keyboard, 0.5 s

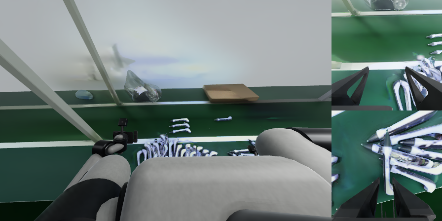R 479 647 150, 5 98 21, 96 1 -29, 31. L -238 536 314, -2 71 70, 100 1 2, 89. Base. Camera 701, 0 71 70, 100 1 0

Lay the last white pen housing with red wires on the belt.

R> a1 f23 s7 k1 e1 z2
